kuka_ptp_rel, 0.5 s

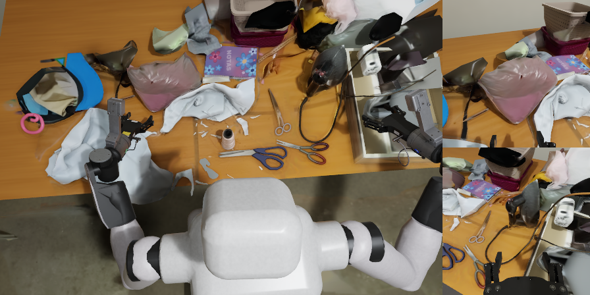R joints -24 40 58 -119 12 56 72, 361 -424 255, 75 31 -58, 38 -92 0, 70. L joints 9 19 -20 -117 1 54 -42, 463 318 125, 78 -23 -58, -28 -96 1, 70. Camera 5 54 1155, 30 -1 -95, -7 -100 -2

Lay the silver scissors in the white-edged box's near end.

R: PTP_REL {A1 0.49, A2 5.96, A3 -12.55, A4 -5.72, A5 10.06, A6 12.31, A7 -20.50}
R: GRIP(53.6)
